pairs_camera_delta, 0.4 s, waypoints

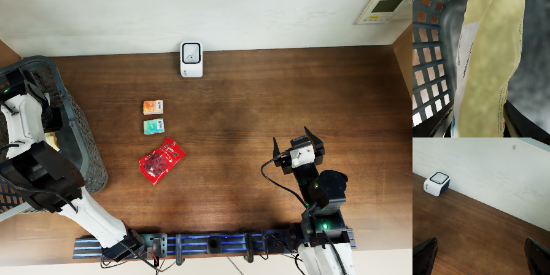R 231 -3 694, -19 -86 48, 91 -33 -24, 79. L -517 -22 820, -40 36 84, 85 -20 49, 37. Camera 895, -1 -35 -94

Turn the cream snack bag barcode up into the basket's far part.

R: position x=+0 y=-1 z=-3 rotation rx=+0.4 ry=+0.0 rz=-0.1 grip=+1 | L: position x=-7 y=+5 z=+50 rotation rx=+1.4 ry=-1.1 rz=-4.2 grip=-37
